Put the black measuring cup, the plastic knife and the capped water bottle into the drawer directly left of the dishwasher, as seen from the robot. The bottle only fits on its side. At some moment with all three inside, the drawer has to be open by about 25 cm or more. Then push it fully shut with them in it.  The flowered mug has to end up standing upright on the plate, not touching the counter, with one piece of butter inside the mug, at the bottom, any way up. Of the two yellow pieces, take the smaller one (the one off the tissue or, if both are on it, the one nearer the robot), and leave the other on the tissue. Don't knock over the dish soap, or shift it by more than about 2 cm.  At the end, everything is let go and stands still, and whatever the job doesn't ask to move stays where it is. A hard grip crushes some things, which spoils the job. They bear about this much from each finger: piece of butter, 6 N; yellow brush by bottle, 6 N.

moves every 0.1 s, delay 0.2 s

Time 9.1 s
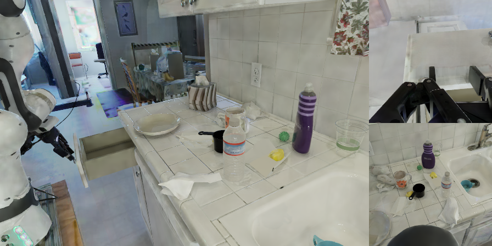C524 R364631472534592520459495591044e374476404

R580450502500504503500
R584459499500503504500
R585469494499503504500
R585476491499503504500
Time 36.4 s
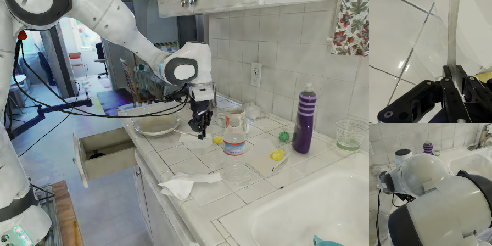C524 R508608450500600500560500580013e414486401

hold
hold
hold
hold
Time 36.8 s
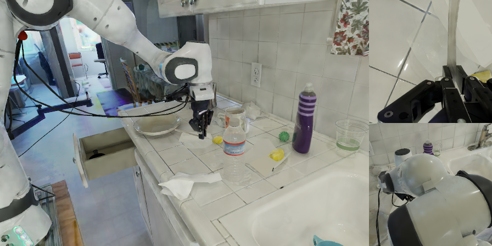C524 R508607451500600500560500580013e414486401

hold
R498492499
R497484499
R484480500
R471477500
R445480501
R424484501501499501490
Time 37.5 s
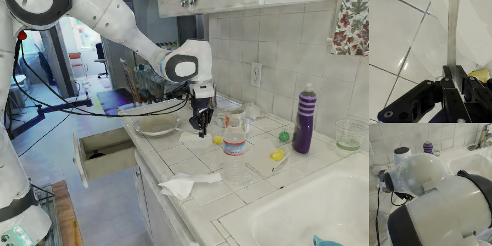C524 R508605451500600499560500580013e413486401

R408489501501497500490
R401492502502496499490
R400496505503496498490
R400499506503495498490
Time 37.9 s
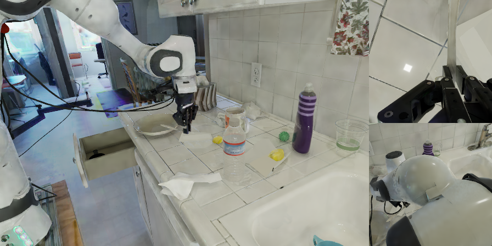C524 R487602454498600497559503581013e402479396

R403503509503495498490
R406506512503494498490
R410510517503494498490
R414514521504494497490
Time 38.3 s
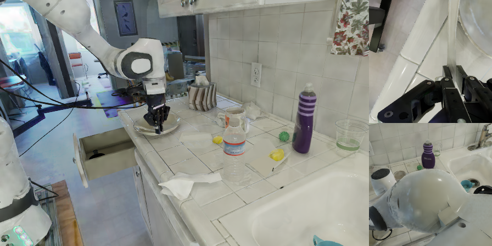C524 R459603459498600497554504584013e391473390

R419518526504494497490
R423522530503494498490
R428526535503495498490
R433530540503495498490
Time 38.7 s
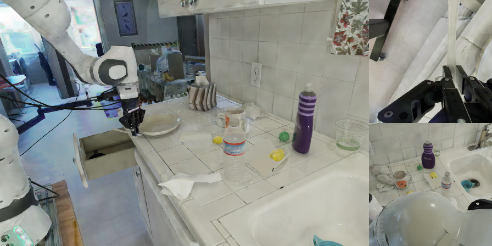C524 R433609468498600498549503587013e385472390

R439536545503495498490
R444541549502495499490
R450545556502496500490
R455547562502497500490
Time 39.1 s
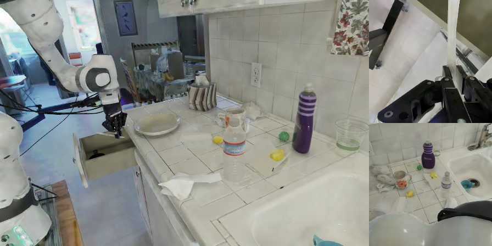C524 R412617480500600499543501590013e384475399

R463552565502498500490
R469555565
R478557559
R485558553
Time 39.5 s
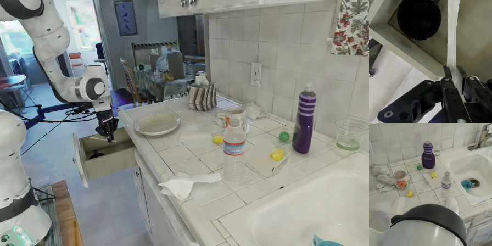C524 R399630497501600498541501591013e385483415

R493556540
R498553530
R500544520
R501536514
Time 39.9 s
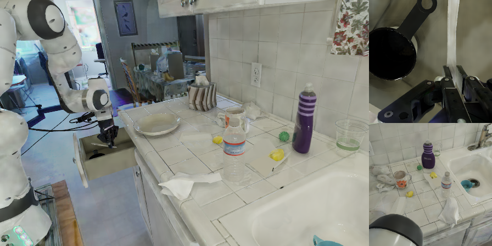C524 R395647508500600498541502591013e387495430

R500526510503499500490
R500518508503499500490
R500511507503500500490
R500507506503500500490
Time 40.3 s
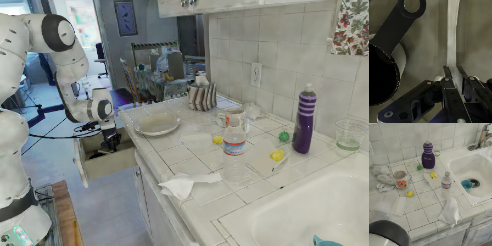C524 R395657510500600498540502591013e388503436

R499503505503500500490
R499501505503500500490
R499500504503500500490
R499499504503500500490
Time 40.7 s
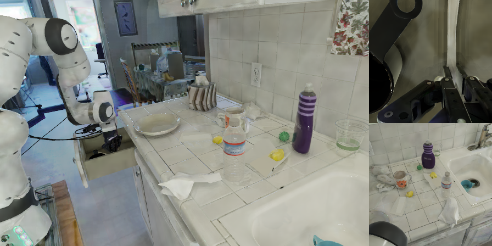C524 R395659510500600498540502591013e389505437

R499499504
R499499503
R499500502
hold
R499500498
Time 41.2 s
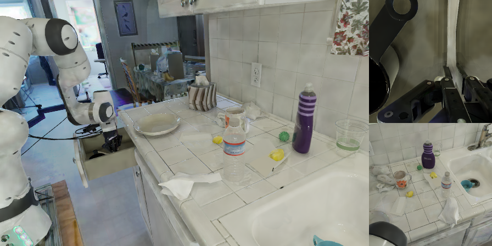C524 R395659512500600500540500591013e389505438

R499500497
R499499497
R499499498
R500498499
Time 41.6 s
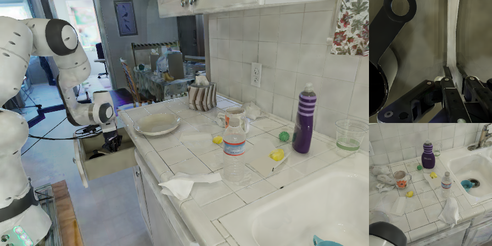C524 R395659512500600500540500591013e389505438

R500498499
R500498499
R500498499
R500498499
R500498499
R500498499
R500498499
R500498500
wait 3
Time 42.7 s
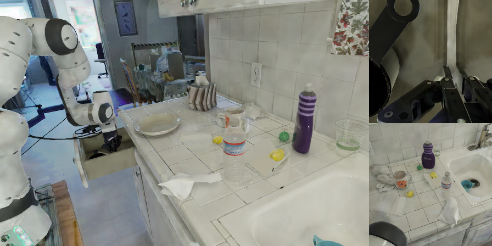C524 R395659511500600500540500591013e389505437

hold
hold
R500500500500500500514
R500500500500500500508
R500500500500500500508
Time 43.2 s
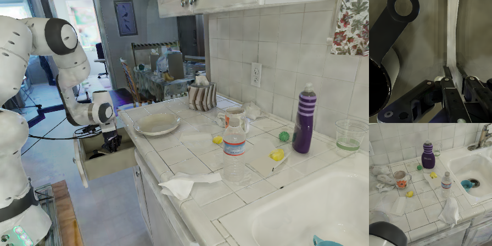C524 R395659511500600500540500591013e389505437

hold
hold
hold
hold
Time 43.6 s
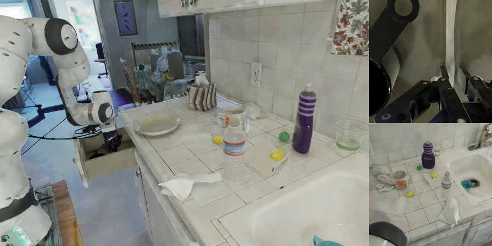C524 R395659511500600500540500591020e389505437

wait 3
R500487500
R500475500
R501464493
R501457485
R504450464496501497500
R508446447494501494500
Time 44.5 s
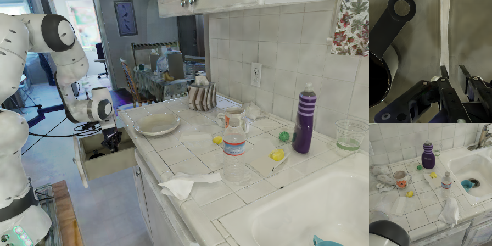C524 R395651512501600502540498591020e387499433

R516444432492502491500
R522444423491503488500
R529445421490504486540
R533446422490504486540
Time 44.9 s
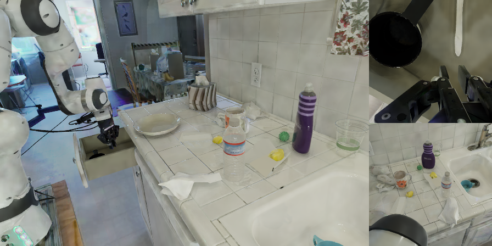C524 R400637497509599496542500591020e384487421

R540448427489504485540
R546450431489505484540
R552453437489505482540
R556455442489505482538
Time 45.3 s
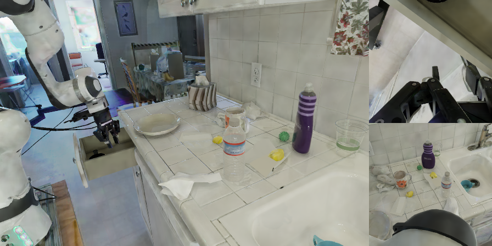C524 R413623475525595484546503589049e381477405

R560458447488505481529
R564460450488505481520
R568463453488504481512
R570465455488504481500
